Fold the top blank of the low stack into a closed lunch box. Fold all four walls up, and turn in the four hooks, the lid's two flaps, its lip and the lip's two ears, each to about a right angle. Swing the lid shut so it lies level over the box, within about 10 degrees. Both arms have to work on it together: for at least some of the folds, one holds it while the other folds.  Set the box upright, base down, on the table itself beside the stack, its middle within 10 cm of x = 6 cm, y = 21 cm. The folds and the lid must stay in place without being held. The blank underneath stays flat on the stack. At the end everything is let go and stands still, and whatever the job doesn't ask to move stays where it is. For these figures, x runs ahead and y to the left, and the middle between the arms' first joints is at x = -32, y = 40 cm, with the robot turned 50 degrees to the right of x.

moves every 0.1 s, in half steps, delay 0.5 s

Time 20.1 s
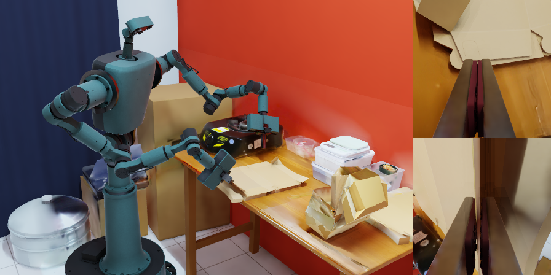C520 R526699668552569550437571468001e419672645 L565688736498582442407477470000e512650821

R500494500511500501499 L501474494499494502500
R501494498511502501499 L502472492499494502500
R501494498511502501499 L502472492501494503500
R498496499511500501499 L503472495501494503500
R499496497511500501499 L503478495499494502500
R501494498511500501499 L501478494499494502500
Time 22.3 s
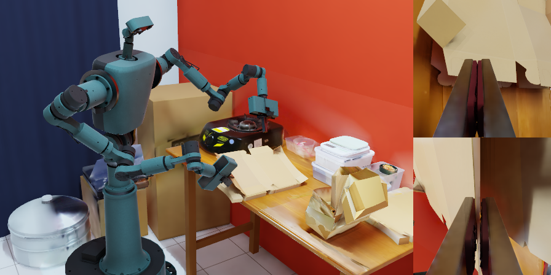C520 R525693667551546573433574500001e421673641 L565663727504581441420467449000e518643814

R500496500514502503499 L494480485500492504500
R501496498514502503499 L493482484501492503500
R501494498517504503499 L489482482499490502500
R499494497519504504499 L487482482498490503500
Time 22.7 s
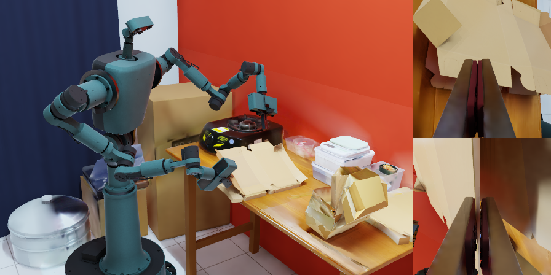C520 R525692667551540576432573508001e421673640 L564659724506581442424466445000e519642811

R499494497519502504499 L490482481500490504500e500502472
R501496498511502501499 L493488487501494503500e499504477
R501496498511502501499 L491490488499494502500
R498496499517504503499 L485488485500490504500
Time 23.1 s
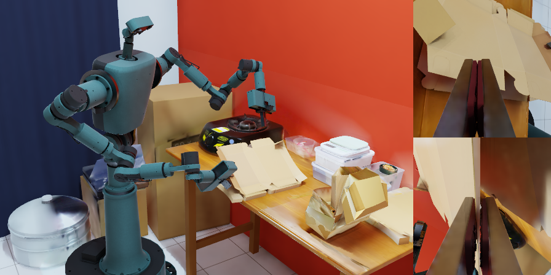C520 R525691667552532579431570517001e420673640 L562655721507581442429463440000e520641808

R498494499520504505499 L483488481500490504500
R501494498518504505499 L485488482498490503500
R501496498518504505499 L484490484498490503500
R500496496519504504499 L481492485500490504500
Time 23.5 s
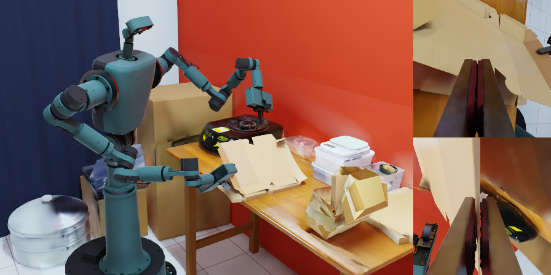C520 R525690667553524581430566526001e420674639 L560653717509581442434461436000e520641803

R500496496519506504499 L479492484500490504500e493508471
R502496497516506504499 L482490483500490504500e492510470
R502498497518504505499 L481494485500490504500
R500498496520504505499 L478494486498490503500
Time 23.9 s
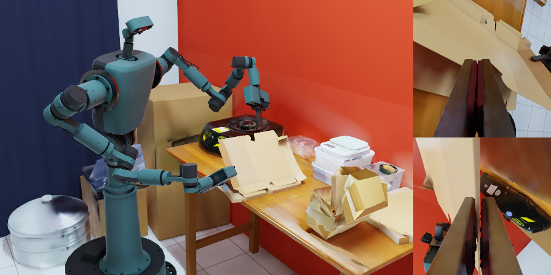C520 R525689666555515582429560537001e420674640 L557650714511581442441458431000e520642800

R501496494518506505499 L478494486500490504500
R502496497516504504499 L480496487500490504500
R502498497518504505499 L480498487498490503500
R502498492518506505499 L478498486500490504500
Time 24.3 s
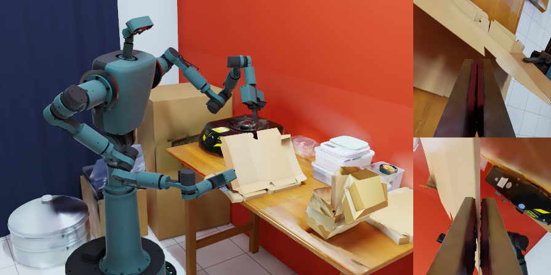C520 R525688665557506582428552547001e419674640 L553648711513581443448457427000e519643795

R502498492518506505499 L477498485500490504500
R503498495518504505499 L478496486498490503500e487512470
R502500492518506505499 L478500486500490504500e485514469
R502498492517506507499 L476500486500490504500
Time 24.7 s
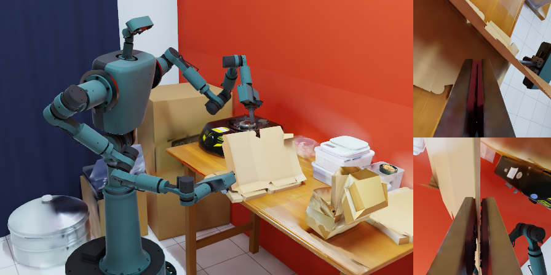C520 R526688664560497580428542556001e418675640 L548647708514581443456454423000e518644792

R502498492517506507499 L476500486500490504500
R504500493518506505499 L478500486500490504500
R504500493517504507499 L477500487498490503500
R505500491517504507499 L476502486498490503500
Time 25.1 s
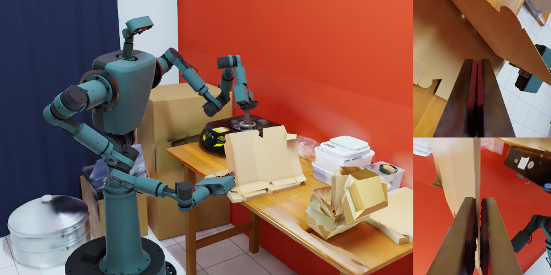C520 R526687662564489576430532564001e418675641 L543647704516582444464452420000e516646787

R503500490519506506499 L476502486500490504500
R502500492517506507499 L477502487500490504500
R504500493517506507499 L477502487500490504500
R504500493518506508499 L476502489500488504500
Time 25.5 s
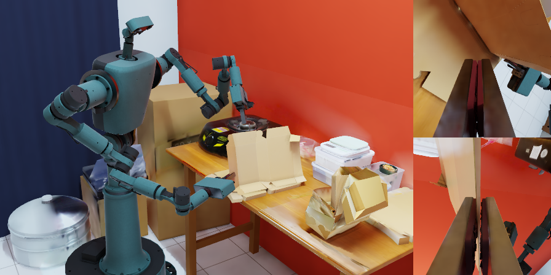C520 R527687661568483572431520570001e417675642 L538647702518582445472451418000e514647782

R503502490517506507499 L476502489500488504500
R502502492515506506499 L479504488500492504500
R504502493516506509499 L479504488498490503500
R504502493517506510499 L477504487497488505500
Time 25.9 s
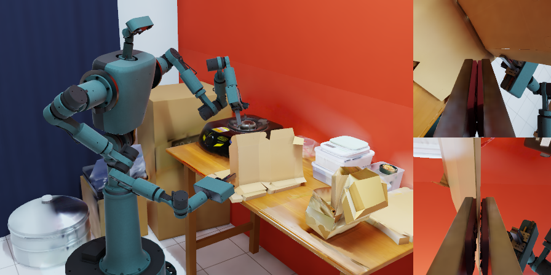C520 R528687659572478566434507574001e416675644 L533648699519582447480450416000e512649778

R502502492517506510499 L476504486499488506500
R501502494514506508499 L483504490500492504500
R505500498503502502499 L482506488500490504500
R509500500495498497499 L481508485499486506500e477510471
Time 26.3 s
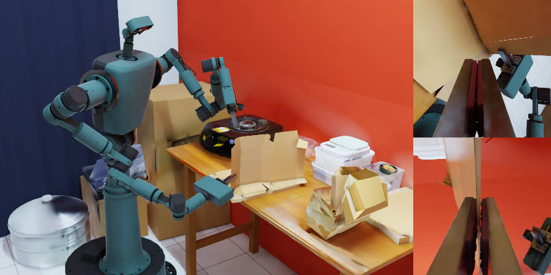C520 R528687658576474560437493577001e415675646 L529648696521583448489449415000e510650774

R509500500493498496499 L481510485499486506500
R505498498495498497499 L484508488500488504500
R504498505483498493499 L485508485500488504500
R503498511473498487499 L485510482499486506500
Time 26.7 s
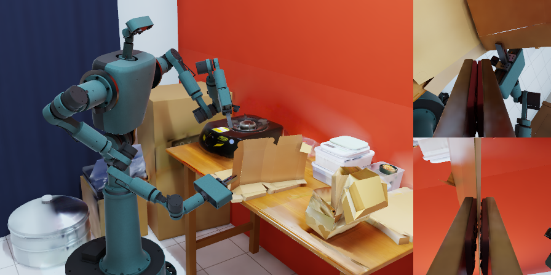C520 R529687656579473554440483578001e414675648 L524649694522583449499448415000e506651770

R502498508483498490499 L490508490500492504500
R502500508483498490499 L492508489500490504500
R502500513473498487499 L492512482499484506500e470510472
R504500514469498485499 L491516479499482506500e466512470
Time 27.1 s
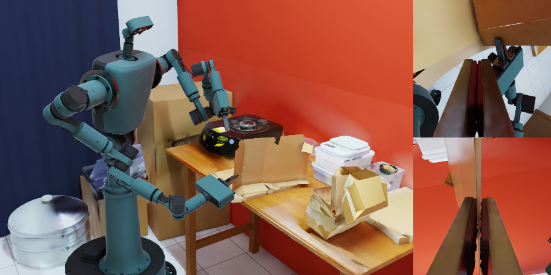C520 R531687657578474557439491579001e416675646 L520651691523584450509447415000e503653765

R504502514469496485499 L496516479499482506500
R503504511469496485499 L500516479500484509500
R503506511469498485499 L502516480500484509500
R503506511471498486499 L505516482499484506500
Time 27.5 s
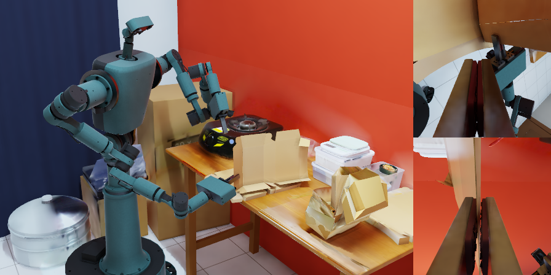C520 R531687659575478563438511577001e417675645 L518653688525584452519448417000e499654762

R502506513472498484499 L510518483499484506500e474506481
R501504507483498490499 L509512489500490504500e477506485
L509498489
L517488486
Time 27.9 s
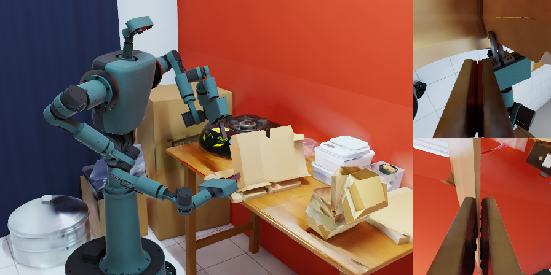C520 R532688662571485569439536571001e418674643 L518657683526586456533449420000e494655757

L520484484
L517486486
L518492485
L520498481
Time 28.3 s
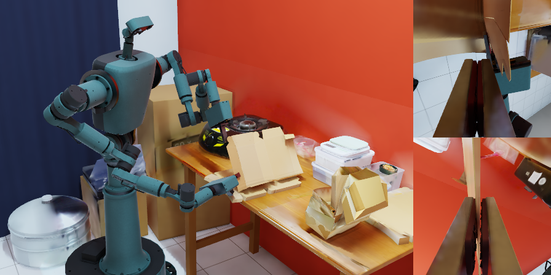C520 R532689663569489572441549564001e419674642 L520660681526587458541450423000e491655754

L520500481
L514500487
L513504485
L513508480
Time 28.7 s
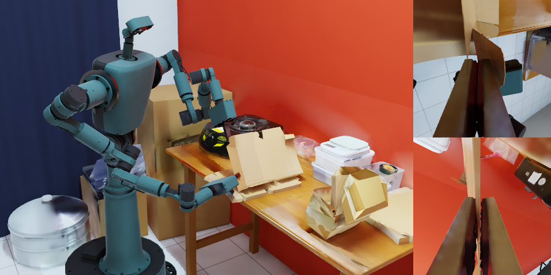C520 R532689663569489572441549564001e419674642 L524657678526587458541450424000e493652752

L510508483
L506494501
L503482515
L504480518e497498496
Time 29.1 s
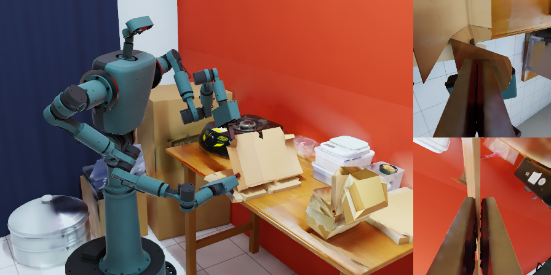C520 R532689663569489572441549564001e419674642 L527658674526587458541450424000e494650752

L504480518
L503480520
L503484515
L505490519
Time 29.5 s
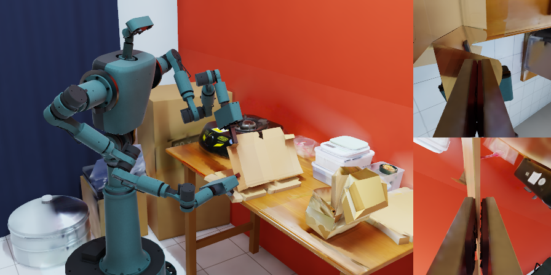C520 R532689663569489572441549564001e419674642 L529656674526587457541450424000e494648751

L506494526
L505496528
L506496526
L506498526
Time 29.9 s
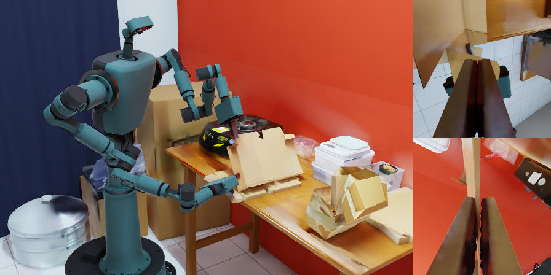C520 R532689663569489572441549564001e419674642 L529653677526586457541450424000e495648751

L506498526
L504498518
L506506515
L508514518
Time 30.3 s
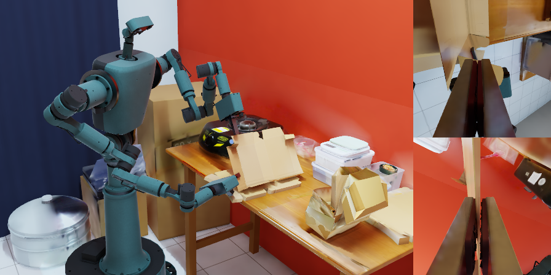C520 R532689663569489572441549564001e419674642 L530651682526586457541449424000e496649753

L511516522
L512516520
L510518519
L507514516
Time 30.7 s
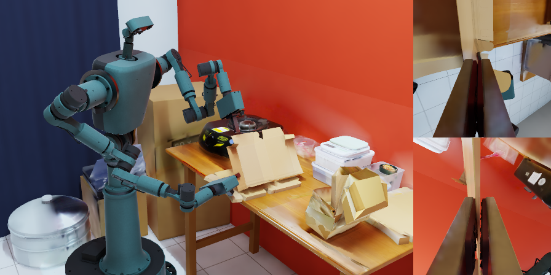C520 R532689663569489572441549564001e419674642 L531652687526586457541450424000e497651756

L506516501
L508520491
L507524488
L504516493
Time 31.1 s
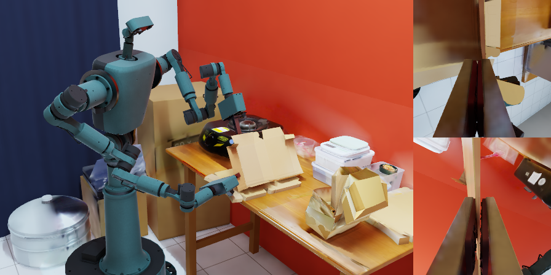C520 R532689663569489572441549564001e419674642 L533655691526587457541450424000e497653758

L506500490
L511488481
L512486479
L512486479
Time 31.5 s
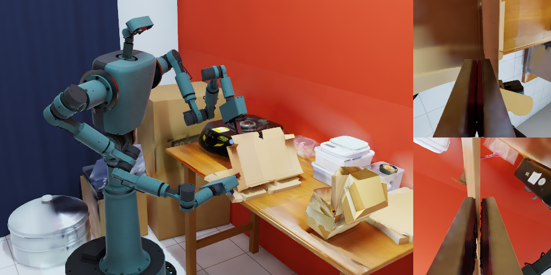C520 R532689663569489572441549564001e419674642 L535658690526586457541450424000e497654760

L509492489
L507498488
L509502484
L509502484
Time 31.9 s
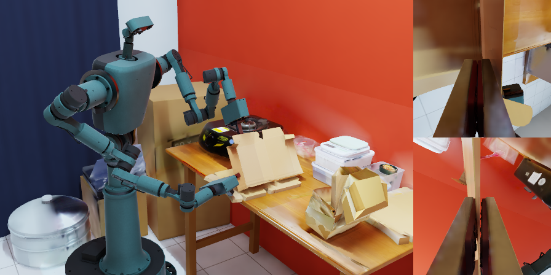C520 R532689663569489572441549564001e419674642 L537658687526587458541450424000e497653759

L508502486e494496490
L507500488e492496489
L506500490
L506502490
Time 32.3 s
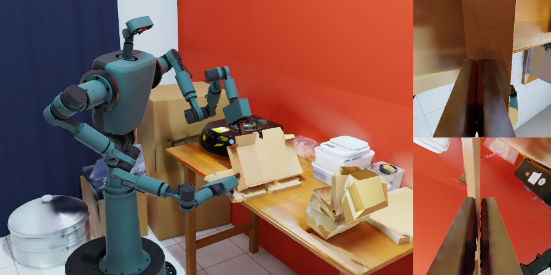C520 R532689663569489572441549564001e419674642 L539658685526587458541450424000e498651757

L505502491
L505502491
L504504493
L504504493
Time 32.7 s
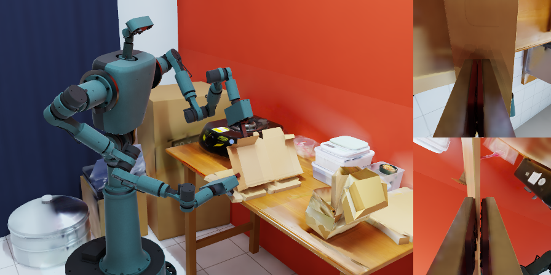C520 R532689663569489572441549564001e419674642 L540658682526587458541450424000e497650756

L504502493
L503502495
L503502495
L504504493
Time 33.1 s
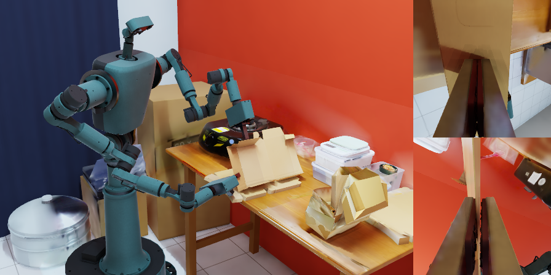C520 R532689663569489572441549564001e419674642 L541659680526587458541450424000e497649755

L504502493
L503502495
L503502495
L505504496
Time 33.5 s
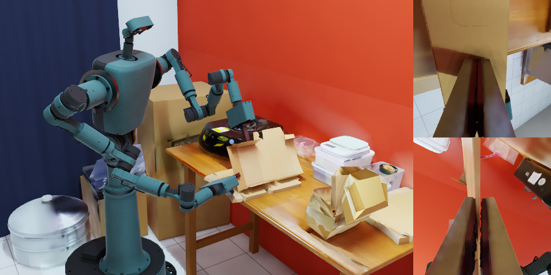C520 R532689663569489572441549564001e419674642 L542659679526587458541450424000e497649755

L505502496
L502500497
hold
hold
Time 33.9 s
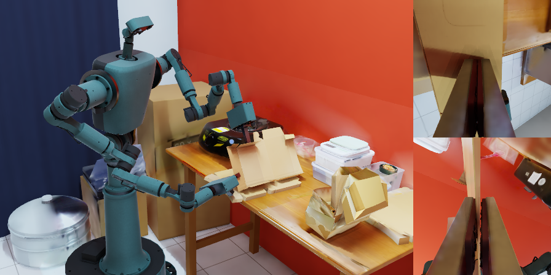C520 R532689663569489572441549564001e419674642 L542660678526587458541450424000e498648754

hold
L501492507500498500526
L500482516499498502526
L501478519497498501516
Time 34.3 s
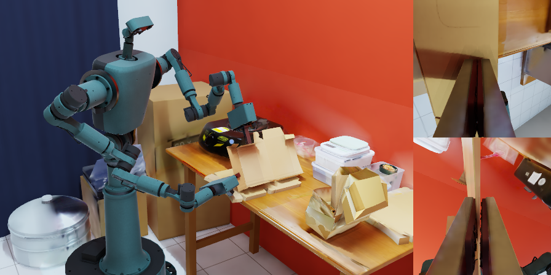C520 R532689663569489572441549564001e419674642 L543660677526587458541450424000e498648754

L501480519
L501482519499498502500
L501480519
L502478517499496502500
L502480517
L504490521
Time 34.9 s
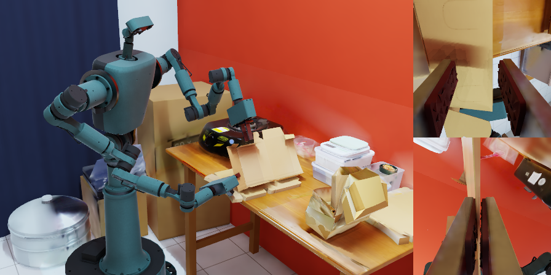C520 R532689663569489572441549564001e419674642 L542656680526586456542449425026e498647754

L507498524
L508500527
L508500527
L509500525
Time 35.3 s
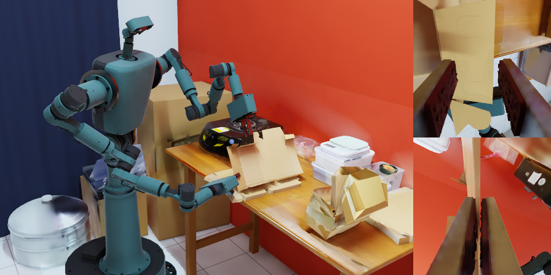C520 R532689663569489572441549564001e419674642 L543652684526586456544449426026e499647755

L510500526
L509500528
L504500518
L510508510
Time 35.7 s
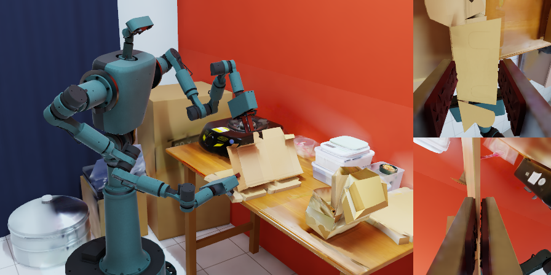C520 R532689663569489572441549564001e419674642 L544651689526586456544449426026e501647757

L517512510
L520514513
L520516513
L513510510
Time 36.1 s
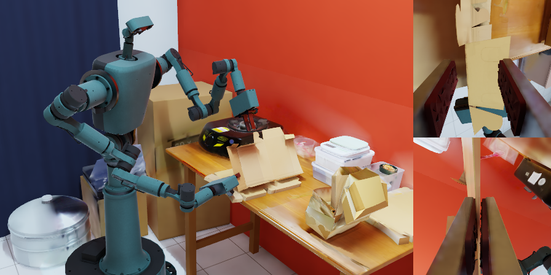C520 R532689663569489572441549564001e419674642 L546651694526586456544449426026e502648760

L508514498
L508522491
L506524490
L507526488
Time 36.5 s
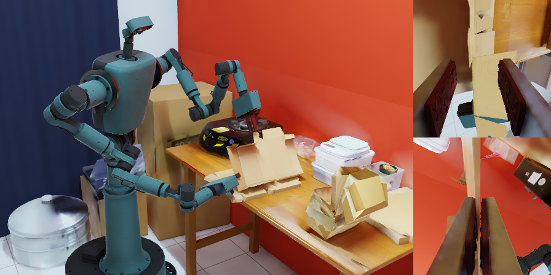C520 R532689663569489572441549564001e419674642 L550654697526586457544449426026e502650762

L505516491
L501506498500500500494e493502492
L500500500500500500494
hold
